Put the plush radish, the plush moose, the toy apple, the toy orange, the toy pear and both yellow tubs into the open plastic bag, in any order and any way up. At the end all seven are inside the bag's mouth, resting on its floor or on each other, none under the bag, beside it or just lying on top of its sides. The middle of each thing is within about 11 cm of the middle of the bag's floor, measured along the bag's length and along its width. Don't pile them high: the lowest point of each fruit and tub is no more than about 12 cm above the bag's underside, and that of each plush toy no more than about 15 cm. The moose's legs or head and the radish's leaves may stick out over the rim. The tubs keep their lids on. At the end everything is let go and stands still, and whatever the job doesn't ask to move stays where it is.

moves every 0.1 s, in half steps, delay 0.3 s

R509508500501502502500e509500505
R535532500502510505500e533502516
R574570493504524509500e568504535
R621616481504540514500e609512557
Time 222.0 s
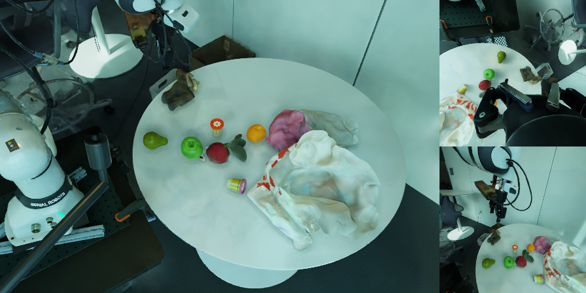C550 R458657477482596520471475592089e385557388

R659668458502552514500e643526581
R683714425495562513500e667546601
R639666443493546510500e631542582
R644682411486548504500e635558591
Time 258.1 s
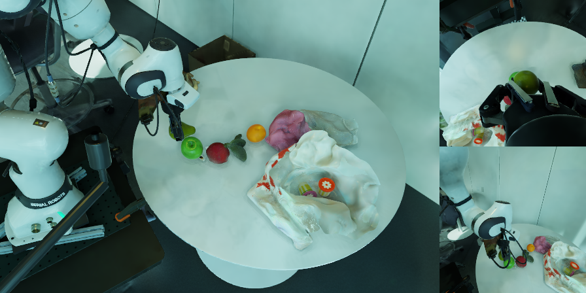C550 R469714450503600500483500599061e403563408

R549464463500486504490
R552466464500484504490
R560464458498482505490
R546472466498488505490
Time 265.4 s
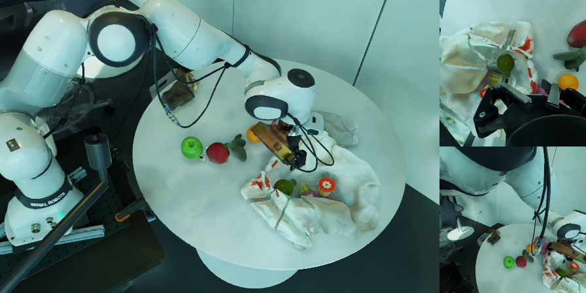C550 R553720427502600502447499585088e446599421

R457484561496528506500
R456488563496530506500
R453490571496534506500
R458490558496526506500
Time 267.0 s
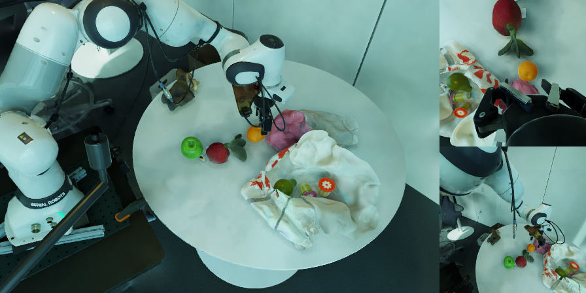C550 R539722465501600501488499599088e436601436

R491508519497506503500
R491510519497504503500
R491508515497504503500
R491508510498502505500
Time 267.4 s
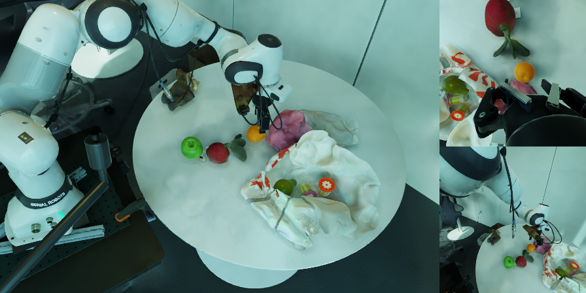C550 R539723468502600501490499600088e436602437

R494504505
R493504503
R493502503
R493502503
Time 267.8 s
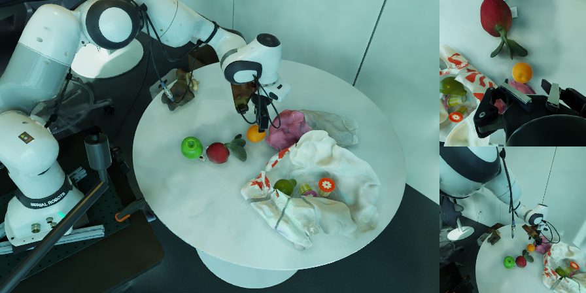C550 R538724470502600501491499600088e436603438

R496502502
hold
hold
hold
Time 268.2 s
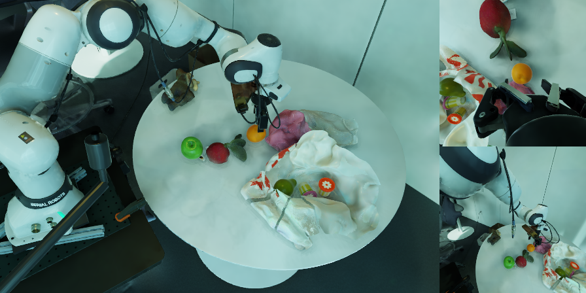C550 R537724470500600501491499600088e436604438

hold
hold
hold
hold
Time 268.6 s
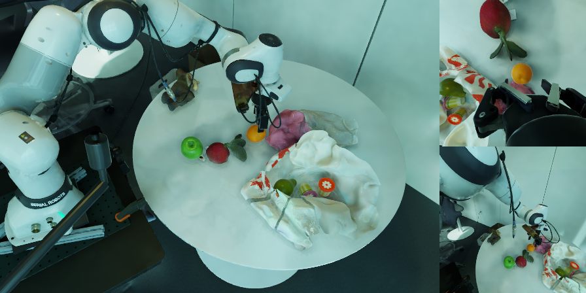C550 R538724470499600500491500600088e436605438

hold
R493526499
R487554499
R488578499
R492592501
R502582504
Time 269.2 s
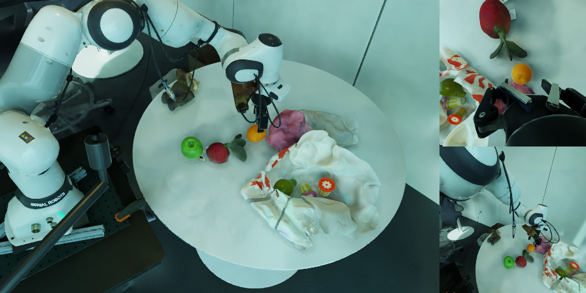C550 R537726470499600500492500600088e436606439

R509566505502498495500
R514538507504498494500
R517516508505498496500
R517504508505498496500
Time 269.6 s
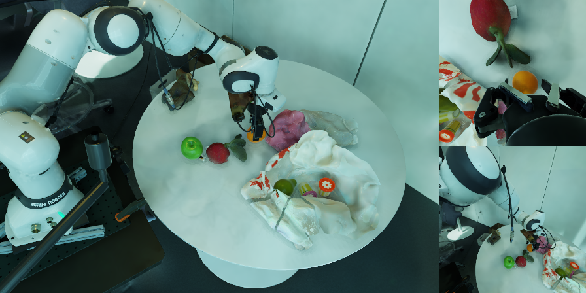C550 R534738469497600498492502600088e437611441

R515498509506498495500
R511500506505498496500
R509500505505498498500
R506500504505498498460
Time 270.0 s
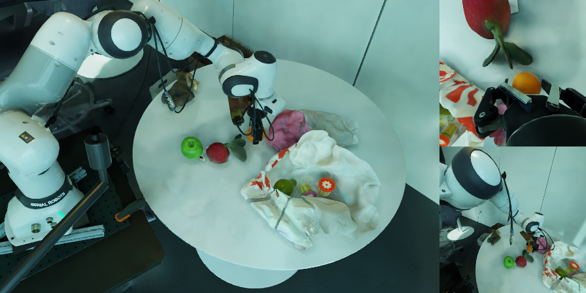C550 R535740469498600498492502600088e438613442

R505498502504498498460
R503496501502498499460
R498494501500498500460
R496496502500498500460
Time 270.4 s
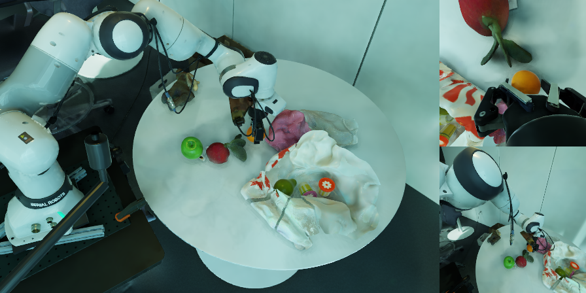C550 R536740470500600500493500600076e439613441

R496496500500498500460
R497466497500500500460
R498436495
R505394482498488501490
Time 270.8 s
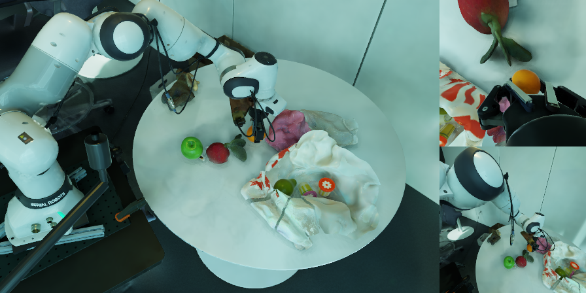C550 R537740471500600500492500600068e439613440

R510360467498476501490
R517352444496464502490
R522354427496456502490
R529378413497450503490
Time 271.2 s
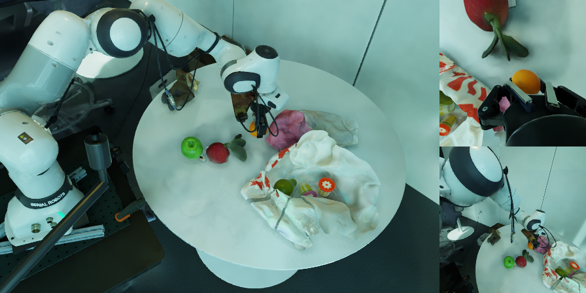C550 R540730471503600501487499599068e438608438

R535400406495448504490
R537428407495450502490
R539446415495452502490
R531464436495462502490
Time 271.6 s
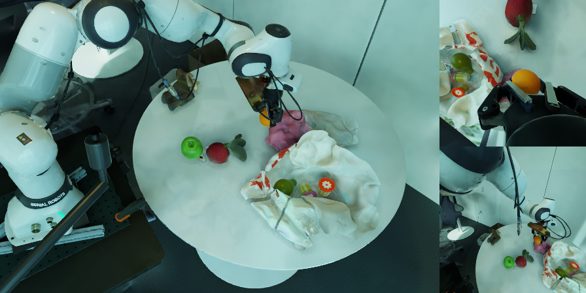C550 R547709461505600502463500593068e438598432

R533472441495462504490
R537476442495460502490
R535482447495464502490
R542488442495464502490
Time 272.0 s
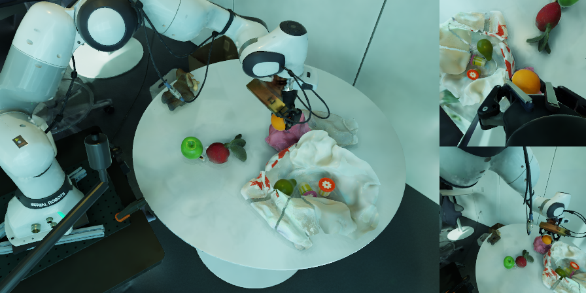C550 R554701449506600502444502583068e440594425

R547494438495462502490
R546500440495464502490
R550518436495464502490
R554534434495464502490
